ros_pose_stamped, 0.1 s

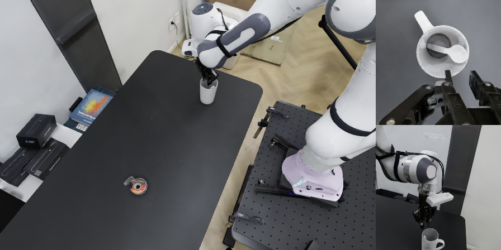R 482 -212 177, -10 -6 -99, -86 51 5, 29. Camera 281 455 944, 21 -47 -86, -91 -41 0
pose: {position: {x: 0.4824, y: -0.2118, z: 0.1768}, orientation: {x: 0.495, y: -0.867, z: 0.003, w: 0.059}}
gripper: {position: 0.0287}

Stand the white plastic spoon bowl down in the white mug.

pose: {position: {x: 0.4760, y: -0.2117, z: 0.1779}, orientation: {x: 0.462, y: -0.884, z: 0.031, w: 0.071}}
gripper: {position: 0.0278}
